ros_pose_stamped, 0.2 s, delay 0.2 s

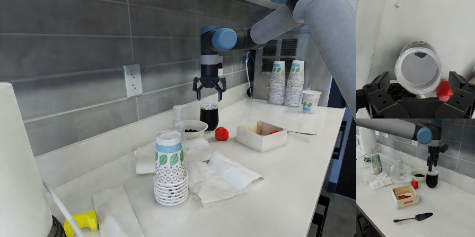R 733 -156 146, 0 0 -100, -86 -51 0, 84. Camera 80 529 368, 75 -58 -31, -62 -78 -4
pose: {position: {x: 0.7327, y: -0.1564, z: 0.1458}, orientation: {x: 0.868, y: -0.496, z: 0.001, w: 0.001}}
gripper: {position: 0.0845}

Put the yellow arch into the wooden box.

pose: {position: {x: 0.7171, y: -0.0635, z: 0.1798}, orientation: {x: 0.846, y: -0.533, z: 0.002, w: -0.005}}
gripper: {position: 0.0850}
